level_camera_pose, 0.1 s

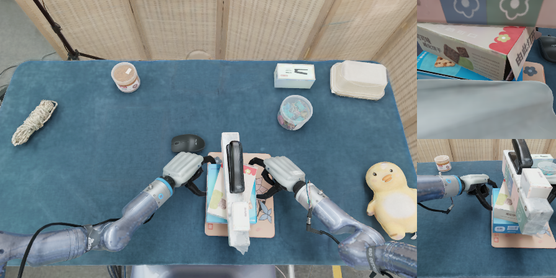R 132 784 166, -84 51 -21, -23 3 97, 77, tips -32 79 130, -43 141 146, -43 71 94, -50 77 71, -59 81 52. L -3 777 171, 67 71 -22, 29 3 96, 75, tips -12 78 135, -2 140 153, 13 75 101, 26 80 83, 41 83 71. Camera 836, 0 93 36, 100 1 0
R533696291416551479477503597077t500500500i500500500m500500500r500500500l500500500 L499694293567571478529503596075t500500500i500500500m500500500r500500500l500500500

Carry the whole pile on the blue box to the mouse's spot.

R526694291416549478476502597073i500501500 L498694291568570477529503596072i500501500
